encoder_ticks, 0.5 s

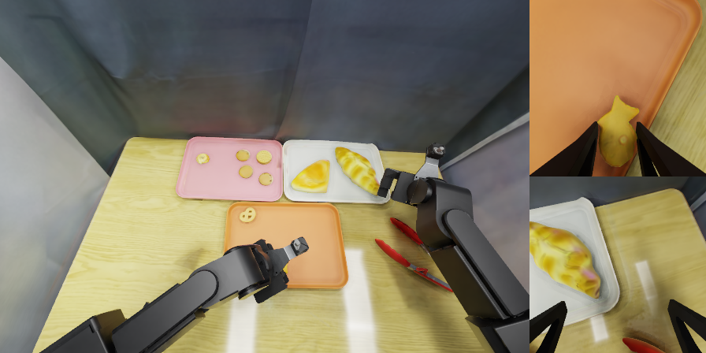R joints 4 28 14 -104 -24 -37 58, 487 -334 96, 55 -19 -81, -32 -95 0, 99. L joints -3 -19 -51 108 10 -11 -67, 303 -8 48, 17 -38 -91, -90 -43 2, 37. Torso joints 34. Base. Camera 215 25 615, 50 -2 -86, 0 -100 2
2089,2362,2206,865,1778,1625,2705,99,2013,1837,1466,3274,2165,1921,1285,37,34,0,0,2048

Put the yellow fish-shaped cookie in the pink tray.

2089,2362,2206,865,1778,1625,2705,100,2013,1831,1472,3288,2165,1921,1285,32,34,0,0,2048
